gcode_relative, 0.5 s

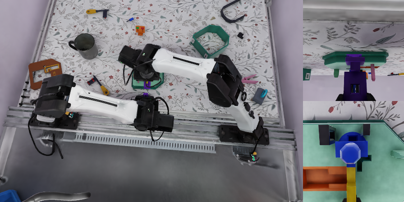R 219 24 51, 25 2 -97, 4 -100 -1, 8. L 107 20 85, 71 2 -71, -4 100 0, 24. Camera -154 -21 854, 31 2 -95, 8 -100 1

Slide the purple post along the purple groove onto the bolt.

T1 G91 G1 X-0.4 Y0.2 Z0.6 A-0.1 B0.2 C0.0 S0.0
T2 G91 G1 X0.0 Y0.0 Z0.0 A0.0 B0.0 C0.0 S0.0
